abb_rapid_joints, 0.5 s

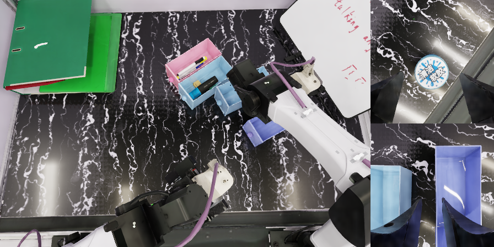R joints 27 113 89 -65 47 89, 382 -228 106, 35 -65 -67, -89 -46 -3, 27. L joints -67 78 51 -21 -8 -9, 155 -5 119, 39 -56 -73, -82 -57 0, 84. Camera 141 26 762, 27 0 -96, -2 -100 -1
T_ROB_R: MoveAbsJ [27.1,113.2,89.2,-64.5,47.1,89.2], vmax, fine, tool0;
T_ROB_R: g_MoveTo 27.4;
T_ROB_L: MoveAbsJ [-66.6,77.8,51.4,-21.2,-7.7,-8.6], vmax, fine, tool0;
T_ROB_L: g_MoveTo 83.6;

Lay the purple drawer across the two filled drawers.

T_ROB_R: MoveAbsJ [27.3,115.7,81.8,-55.8,47.2,88.7], vmax, fine, tool0;
T_ROB_L: g_MoveTo 83.5;
